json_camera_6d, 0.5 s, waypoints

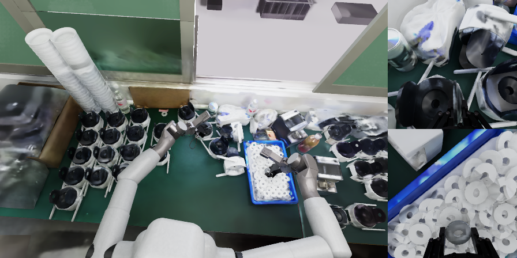R 427 240 1113, -19 34 92, 62 -69 38, 41. L 76 12 1207, 63 4 78, 46 79 -42, 12. Camera 1172, 2 -48 -88
{"right": {"position": [0.427, 0.240, 1.113], "rotation": [-0.761, -0.643, 0.084, 0.621, -0.686, 0.380], "gripper": 0.041}, "left": {"position": [0.076, 0.012, 1.207], "rotation": [0.628, -0.617, -0.474, 0.457, 0.786, -0.416], "gripper": 0.012}}

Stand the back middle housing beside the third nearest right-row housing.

{"right": {"position": [0.429, 0.247, 1.124], "rotation": [-0.761, -0.643, 0.084, 0.620, -0.684, 0.383], "gripper": 0.056}, "left": {"position": [0.087, 0.011, 1.212], "rotation": [0.495, -0.779, -0.384, 0.720, 0.615, -0.320], "gripper": 0.000}}
